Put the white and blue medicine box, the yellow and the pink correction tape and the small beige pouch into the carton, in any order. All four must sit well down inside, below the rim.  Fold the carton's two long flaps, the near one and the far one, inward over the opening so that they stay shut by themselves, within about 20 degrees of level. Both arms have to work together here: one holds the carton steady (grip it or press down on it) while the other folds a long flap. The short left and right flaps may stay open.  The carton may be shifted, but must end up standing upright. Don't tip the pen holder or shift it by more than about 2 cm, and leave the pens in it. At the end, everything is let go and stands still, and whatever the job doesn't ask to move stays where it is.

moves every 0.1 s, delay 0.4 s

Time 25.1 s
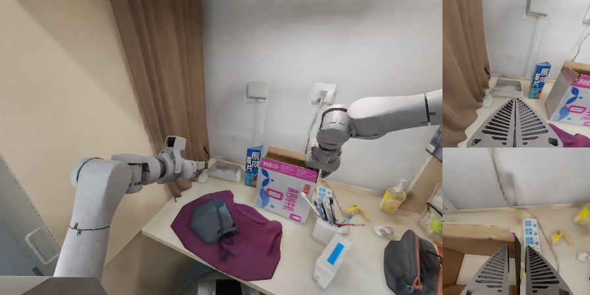C527 R599608402529582549587499451034e624513294 L482596402540546579591489460000e426595270 E500527

R496448497504500499500e499459490
R496437489507503499508
R495431482509505499508
R497448463508510500521e492440475
R500464450508513500518e489446476
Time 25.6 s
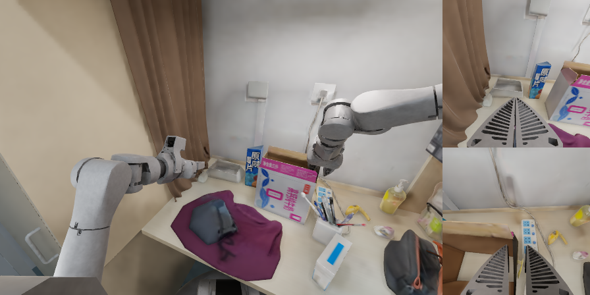C527 R598601399530582549587497451034e624508291 L482596402540546579591489460000e426595270 E500527

R495487446504513502518
R491506445499512504511
R490526445494510506508
R488536449491509507500
R485544450488508508500
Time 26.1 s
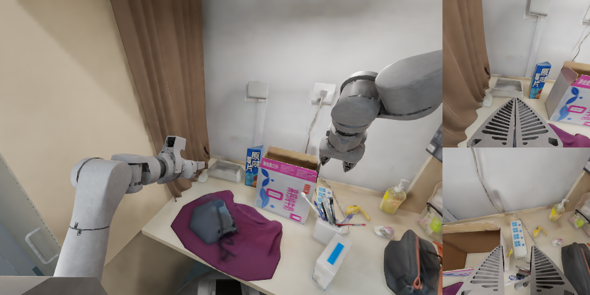C527 R598583381538577551580500440056e622484282 L482597402540546579591489460000e426595270 E500527

R483547453488506509500
R486553457488506509500
R489557460488506508500
R500556476492504505500
R510554491496502503500e509538503
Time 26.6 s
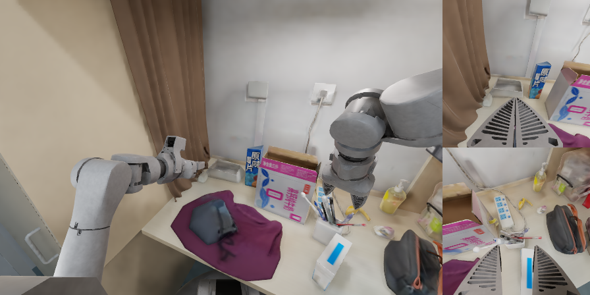C527 R592598352536587533568500426068e622485282 L482597402540546579591489460000e426595270 E500527

R512539499e508532500
R508528495
R503513498
R501505499
hold
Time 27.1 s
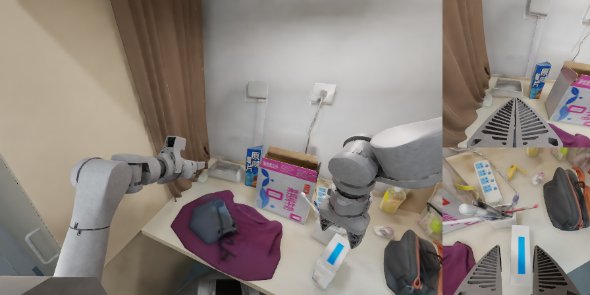C527 R591624341529594520564497423068e626500285 L482597402540546579591489460000e426595270 E500527

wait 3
R499505501
R499510500
R500517501
R501522501
R501520499e499518506
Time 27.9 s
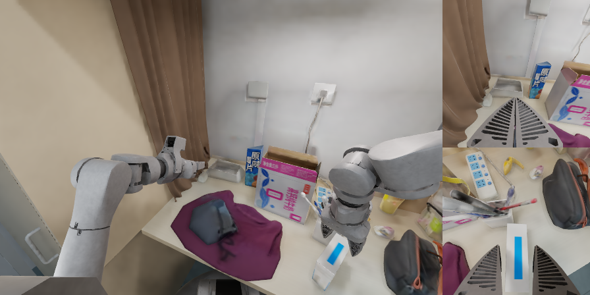C527 R593629340529594518563496422068e627505286 L482597402540546579591489460000e426595270 E500527

R501514499e500516503
R501508498500502499465
R501502500501501499465
R501500500500500500484
R501500499500501500486
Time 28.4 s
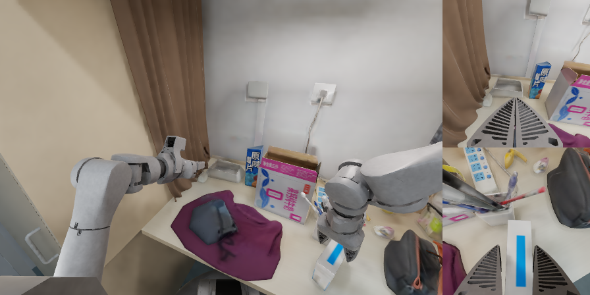C527 R592638340528594519564496423068e626510289 L482597402540546579591489460000e426595270 E500527

R501499499500501500486
R501499499500501500486
R500491499
R500483499
R494464499
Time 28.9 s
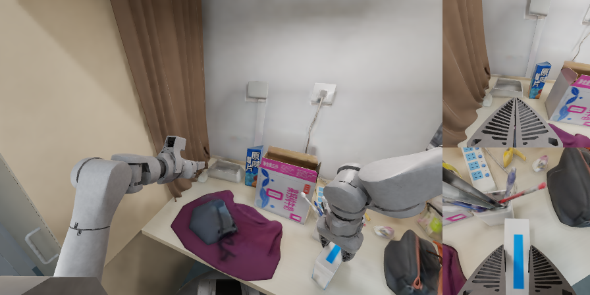C527 R592639340529594519563497422048e626511289 L482597402540546579591489460000e426595270 E500527

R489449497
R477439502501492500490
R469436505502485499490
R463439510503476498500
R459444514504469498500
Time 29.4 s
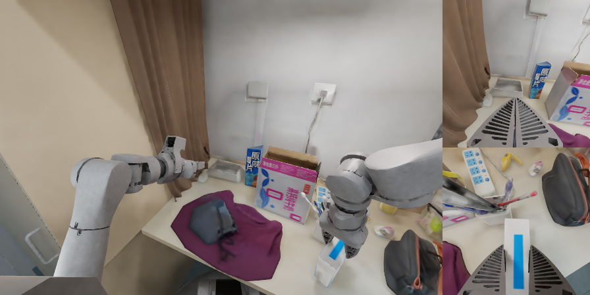C527 R591629338529594518562496422048e627506286 L482597402540546579591489460000e426595270 E500527

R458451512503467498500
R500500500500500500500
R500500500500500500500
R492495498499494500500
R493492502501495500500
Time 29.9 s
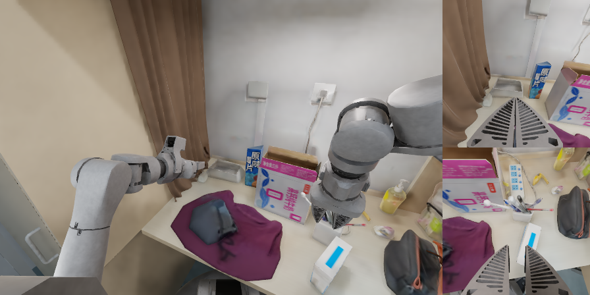C527 R573602340522593529586496450032e623487282 L482597402540546579591489460000e426595270 E500527

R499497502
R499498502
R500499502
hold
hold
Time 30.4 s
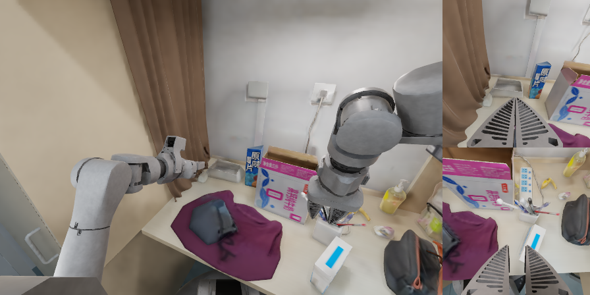C527 R570600340520593530589496455032e623484280 L482597402540546579591489460000e426595270 E500527

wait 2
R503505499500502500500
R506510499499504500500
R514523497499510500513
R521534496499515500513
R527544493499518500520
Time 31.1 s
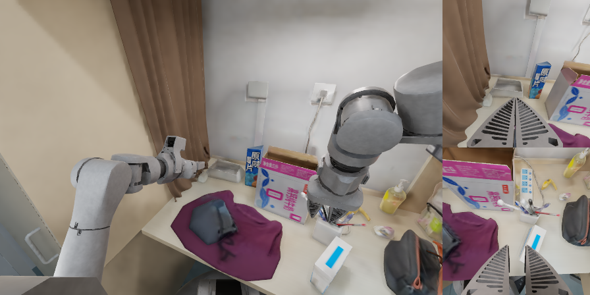C527 R571600341520593531589496454032e623485281 L482597402540546579591489460000e426595270 E500527

R531551492499520500515
R529548492498519501516e507540510
R526543492498517501511e509541504
R518531492498513500509
R511520494499508500505
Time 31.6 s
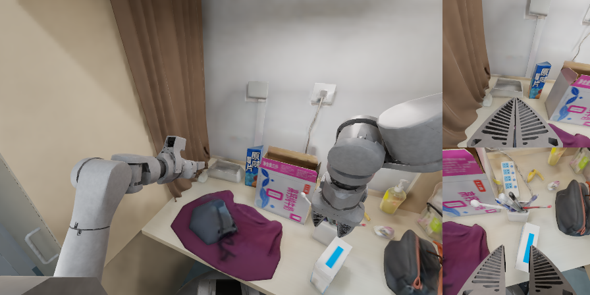C527 R579611340525593526579496439050e623490285 L482597402540546579591489460000e426595270 E500527

R505510496499504500500
R502504497
R501501498
R501501498
R501501498
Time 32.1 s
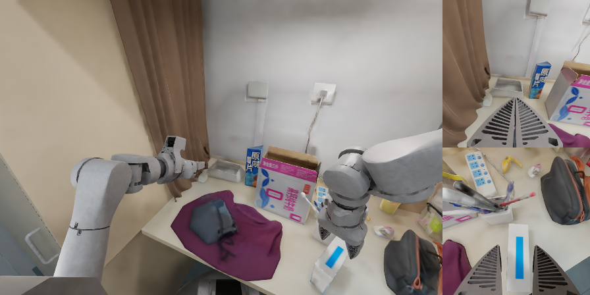C527 R590629338530594518561496421068e625505289 L482597402540546579591489460000e426595270 E500527

R501501498
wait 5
R500505500
R500510500
R499517501
R499523501e500520505
R500521501e501519503
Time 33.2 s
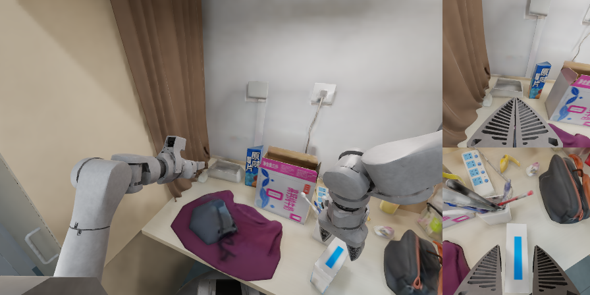C527 R591630337530594517560495420068e625506289 L482597402540546579591489460000e426595270 E500527

R501517496
R499508500500500500462
R498502503501499500462
R499499503501499500481
R499499503501499500481
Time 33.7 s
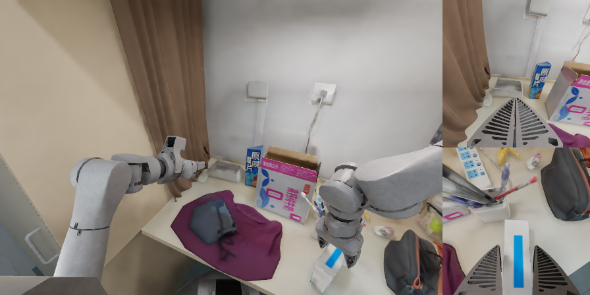C527 R591638337530594516560495420068e625512291 L482597402540546579591489460000e426595270 E500527

R499500502501499500481
R499494503
R500490501
R500487502
R499486501
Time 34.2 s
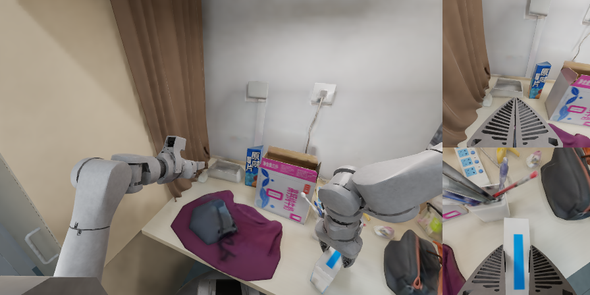C527 R591640337531594517560495420050e625513292 L482597402540546579591489460000e426595270 E500527

R499491500
R499497500
hold
hold
R500500498
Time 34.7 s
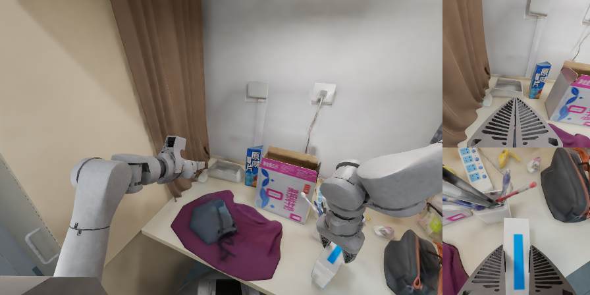C527 R591635338531593518560496420050e625511290 L482597402540546579591489460000e426595270 E500527

R500500498
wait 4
R499492500
R497483500
R491464502
R487448504500498501490
R473440516503486501490
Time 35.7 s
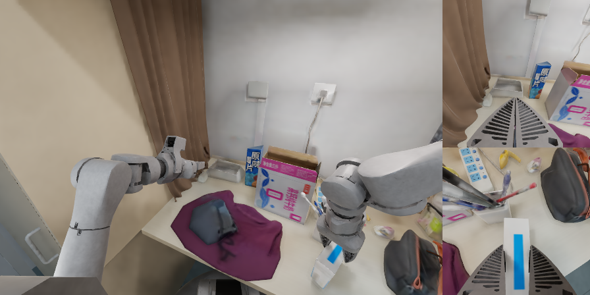C527 R591635337530594518560496420050e625510290 L482597402540546579591489460000e426595270 E500527

R464438524505476500490
R459445523504471500490
R456450526504468501490
R455455525504466501490
R454457528504466502490
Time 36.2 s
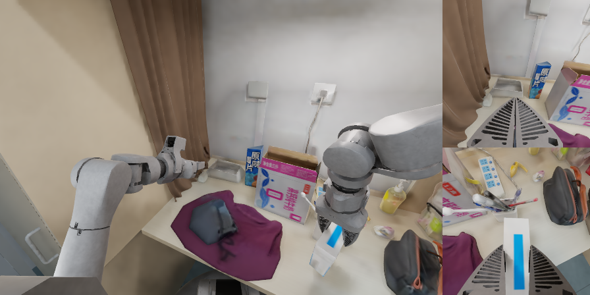C527 R584616338528594519566495425050e625497287 L482597402540546579591489460000e426595270 E500527

R455458527503466502490
R457459526503466502490
R463461528503466502490e490482500
R467463530503467502490e488484506
R477464535503467500490
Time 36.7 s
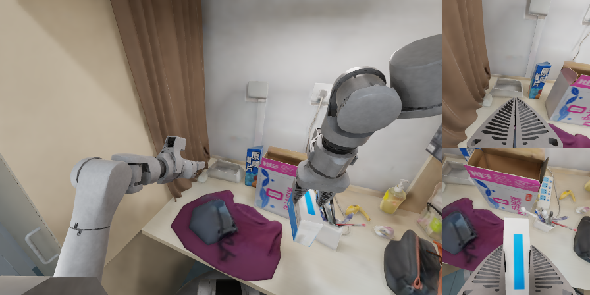C527 R561593348511593534596499472050e623484280 L482597402540546579591489460000e426595270 E500527

R484470536502468500490
R497482534500474500490
R505489533500478501490
R512495530499483501490
R516499528499487501490
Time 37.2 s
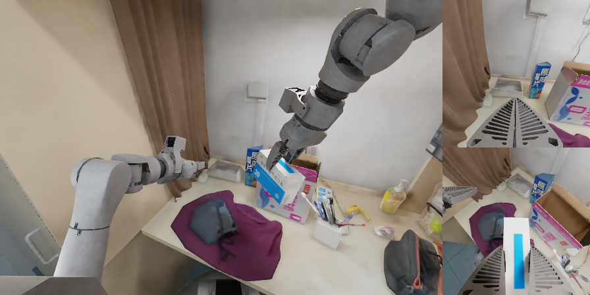C527 R540570365482591538592502539050e618478283 L482597402540546579591489460000e426595270 E500527

R520501528500489501490
R522502529500490501490
R527502533501490501490
R527499539502488501490
R531500541502487501490
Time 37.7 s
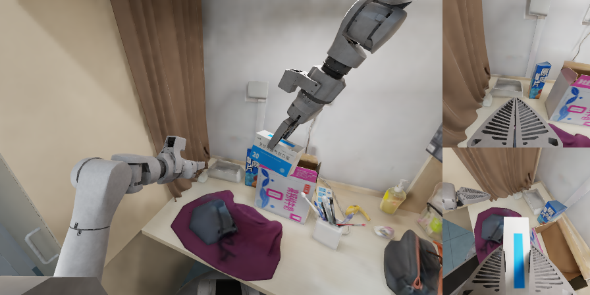C527 R544562383469590532572500569050e616486293 L482597402540546579591489460000e426595270 E500527

R531500543502487501490
R523502532501491501490
R515504521501494500490
R507504510500496499490
R502504503
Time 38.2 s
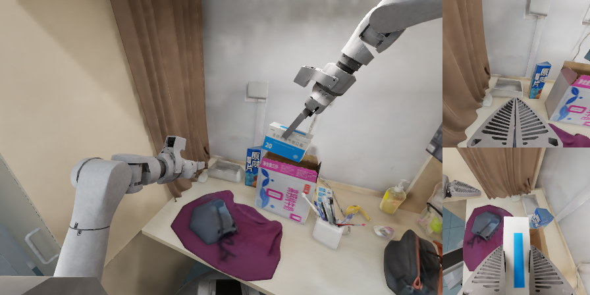C527 R560561401462588528557499582050e614491299 L482597402540546579591489460000e426595270 E500527

R500504499e501505501
R500503499e502505500
R500504498
hold
hold
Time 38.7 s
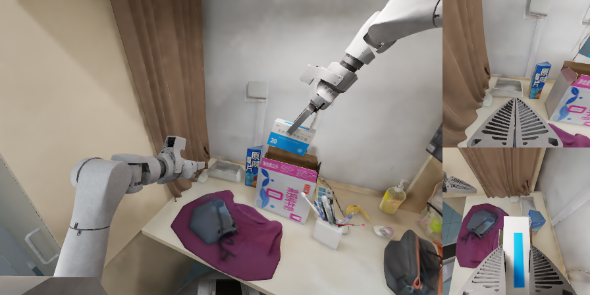C527 R565561409460588526551497586050e610494305 L482597402540546579591489460000e426595270 E500527

hold
hold
hold
hold
R500507500499500497490
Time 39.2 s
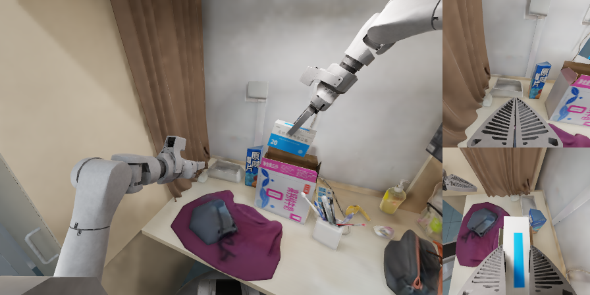C527 R566562409460588525550498586050e610495305 L482597402540546579591489460000e426595270 E500527

R501515500497500494490
R502530499494500489490
R504542498491500485490
R501547498492500487490
R499548499494500489490
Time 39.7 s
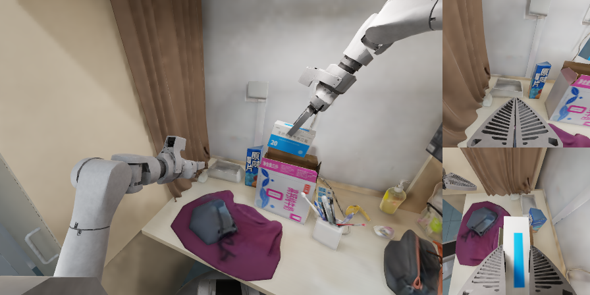C527 R565563409462589525550497587050e609495307 L482597402540546579591489460000e426595270 E500527

R501549500497500493490
R500549500498500496490
R499549499
R496548500
R495548500
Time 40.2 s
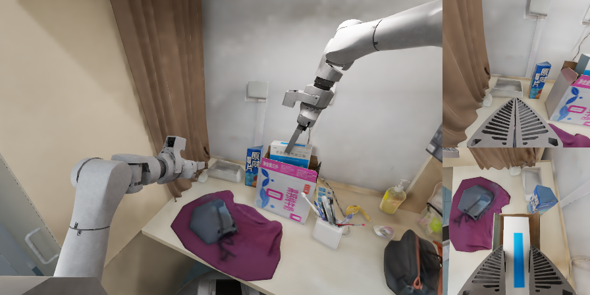C527 R566584408481597514550497587050e598499316 L482597402540546579591489460000e426595270 E500527

R495547500
R496543500
R497538500e500527502
R496532500e500524501
R502531498
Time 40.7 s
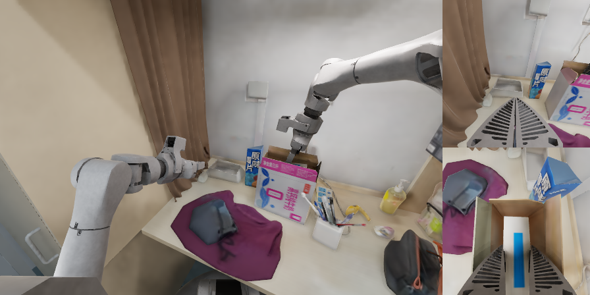C527 R566608409484598513550497587050e597510319 L482597402540546579591489460000e426595270 E500527

R502525500
R499522501
R498518501
R498514501
R498507502501499501514
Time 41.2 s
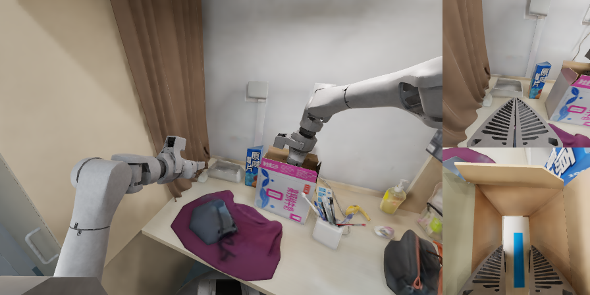C527 R566625409483598512550498586050e597521320 L482597402540546579591489460000e426595270 E500527

R498502502501499501507
R498500502
R498500501
R498500501
R499499502
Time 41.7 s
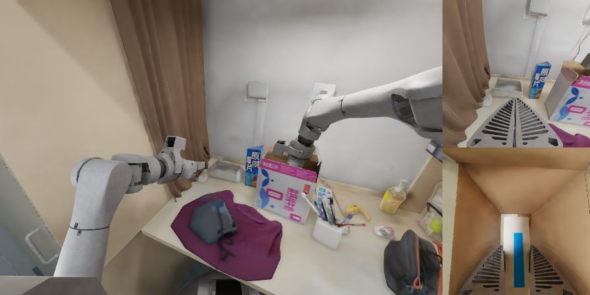C527 R566631409483598512550498587054e596525320 L482597402540546579591489460000e426595270 E500527

R499499502
hold
hold
hold
R499492500
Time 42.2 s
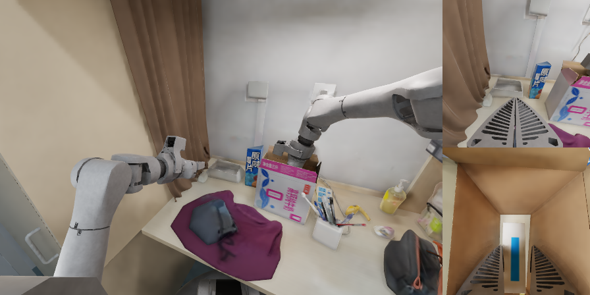C527 R566631409483598513549497587057e596525320 L482597402540546579591489460000e426595270 E500527

R499484500
R501464500501501501500
R502448500501501502500
R503435501502501504500
R503430502503501504500
R500428505504502505500
R496429507504502506500e510480490
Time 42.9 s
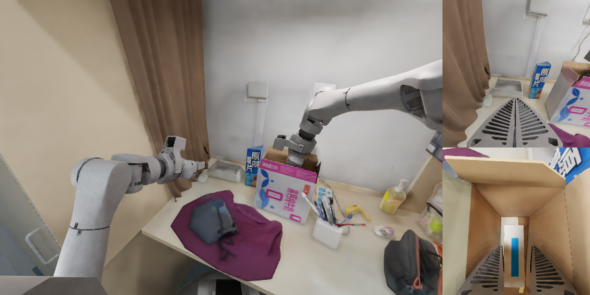C527 R564625409482597513549497587056e598521319 L482597402540546579591489460000e426595270 E500527

R479437516508505514500e515493488
R469450522512509519500
R461465527515511522504
R456477530516511524500
R454488529516511524506
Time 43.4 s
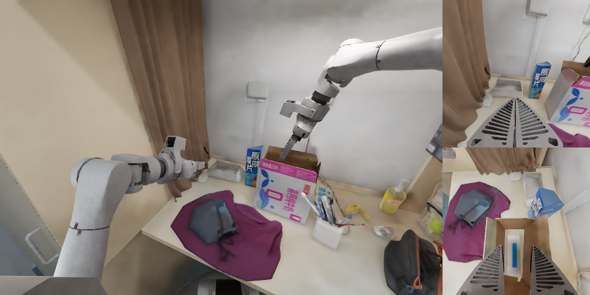C527 R562591410473594518549497587056e603507315 L482597402540546579591489460000e426595270 E500527

R454491529517512523505
R458491525518512523506e516548481
R463492520518512522500e511550483
R476502511515512520505
R483502505514512518500
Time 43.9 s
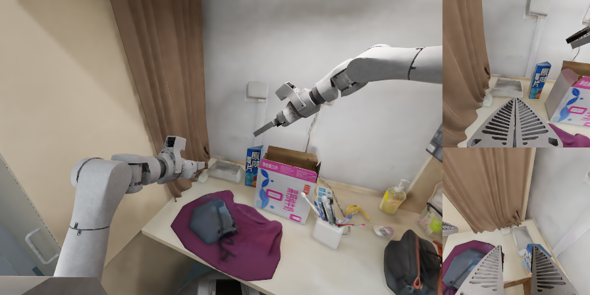C527 R537569428444563553567497574061e615517305 L482597402540546579591489460000e426595270 E500527

R491500501510509512500
R496503497506505507500
R499502499503503503500
R500503499
R499502499
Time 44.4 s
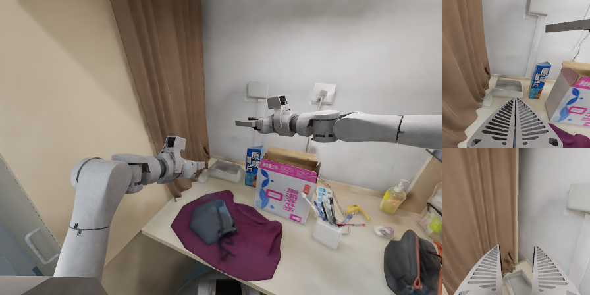C527 R523561437443521579581502558067e620537298 L482597402540546579591489460000e426595270 E500527

hold
hold
R501500499503502502500
R502499498505504504500
R509499491510509509505
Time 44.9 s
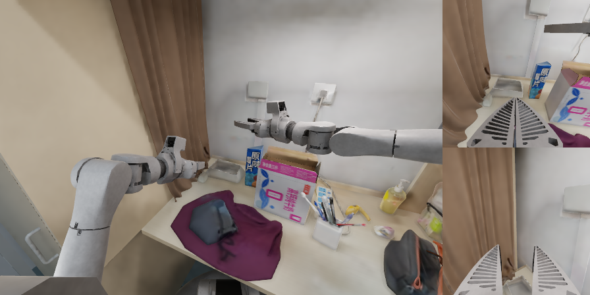C527 R522562436445515582583503555067e620540297 L482597402540546579591489460000e426595270 E500527

R515498486514513513505
R530504473514515515506
R544506463514517515505
R553510459512517514505
R554512459510515512500e499531471
R554511462509513509500e499529471
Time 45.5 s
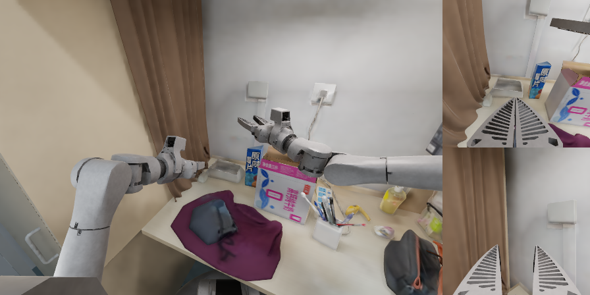C527 R529557432458491591591506542071e619550292 L482597402540546579591489460000e426595270 E500527

R553516463508512507500
R547515466507511506505
R541512470506509505505
R542512467505509504500e496525462
R545516462504510503500e493531449
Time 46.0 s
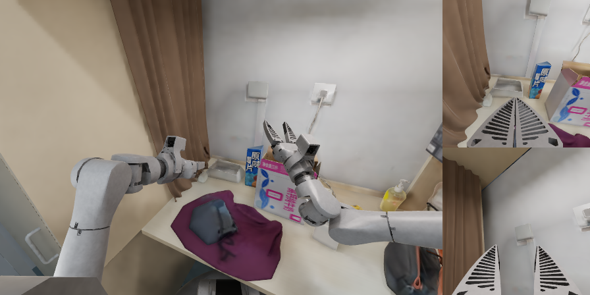C527 R555556412488463592596518520075e618565280 L482597402540546579591489460000e426595270 E500527

R545535454499509502505
R544539450497508501505
R544535449496508500505
R542537448494507500500e499503439
R539539446492506500505
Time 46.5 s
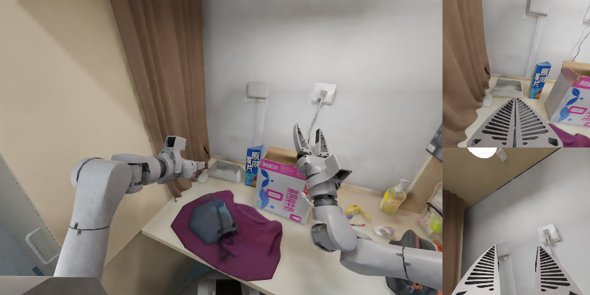C527 R578556394508449586597524505079e616575264 L482597402540546579591489460000e426595270 E500527

R534542445489505499500
R533540447487504498500
R531542446485502498500
R530544444484502498505
R531545444483502499505e509459458
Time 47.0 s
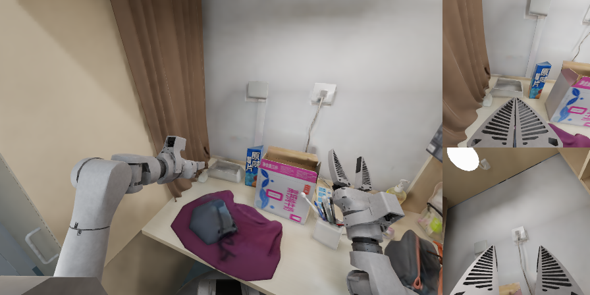C527 R601569369520454586597524491086e617576236 L482597402540546579591489460000e426595270 E500527

R531544443483502499505
R528542443483501499500
R529538442484502498500
R531536440485503498500e493469465
R531533438487504498505e486475461
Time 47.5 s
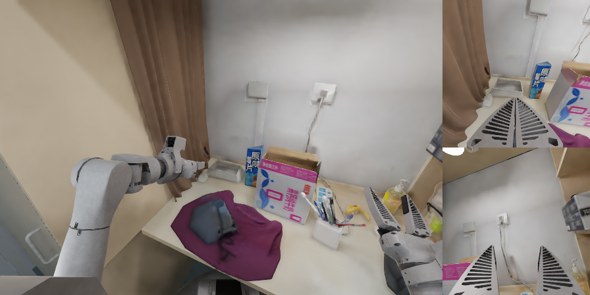C527 R616583346523471593597519482090e621562215 L482597402540546579591489460000e426595270 E500527

R531530435488505498505
R531524436490506498500
R529520437491507498500
R529516434493509497500
R528512433494509496500
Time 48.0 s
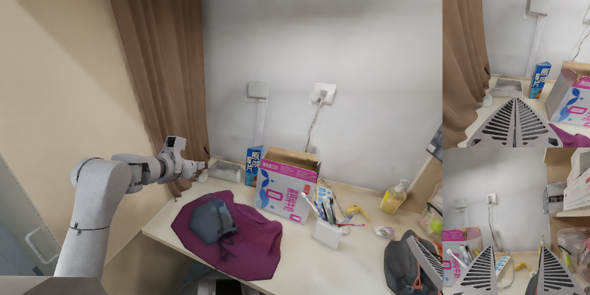C527 R630600319526493596596511475094e621545200 L482597402540546579591489460000e426595270 E500527

R527509431495510496500
R526507430496511495500
R526506436497510496500e445506475
R526506443497510496500
R522507470497507497500
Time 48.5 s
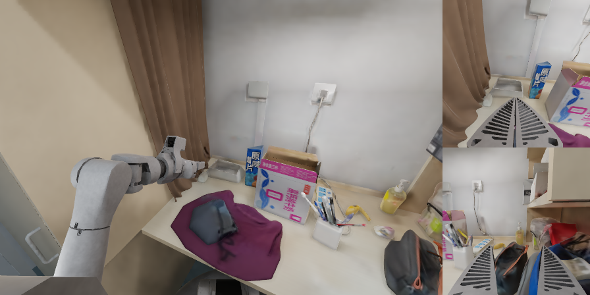C527 R644609284538505593593501462095e603539180 L482597402540546579591489460000e426595270 E500527

R522505494499505499500
R518504510e488511500
R514504516e484513499
R506505507
R502503502
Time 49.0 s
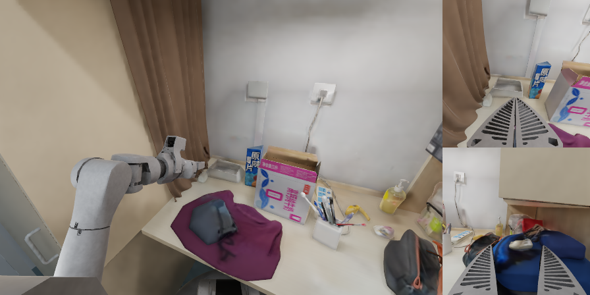C527 R655612260551507586586493450095e584540171 L482597402540546579591489460000e426595270 E500527

R501502501
R501502501
R501502501
hold
hold
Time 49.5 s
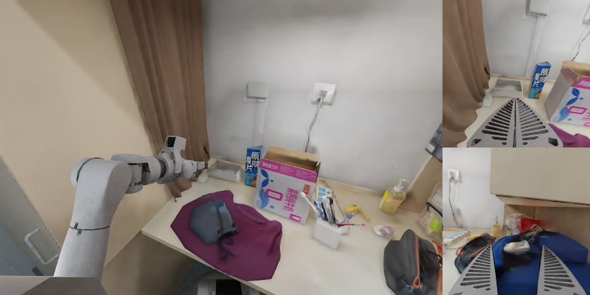C527 R660612264552507585586493449095e581543171 L482597402540546579591489460000e426595270 E500527

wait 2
R503501505
R506502511
R511502519e493513503
R513503525e491517504
R511506524
R510506525
R507506518e497516506
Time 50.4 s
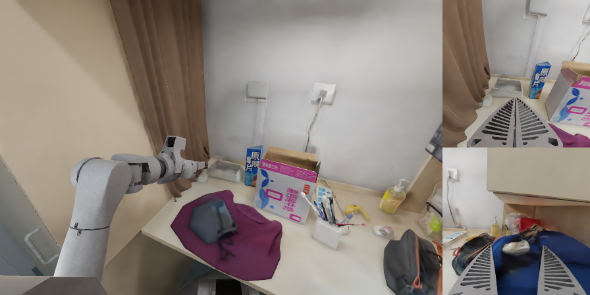C527 R661613266552507585585493448095e582544171 L482597402540546579591489460000e426595270 E500527

R502508511e491517505
R499510504
R499508502
R499505501499500499460
R498503500499500499460
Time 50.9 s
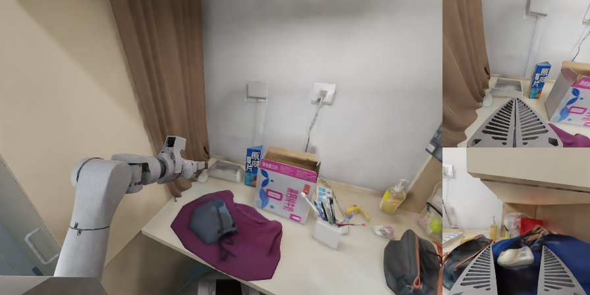C527 R669615277552507585585493448095e580552174 L482597402540546579591489460000e426595270 E500527

R501503498499501500478
R501503498499501500484
R500503499500500500484
R499502499500500500484
R499497499
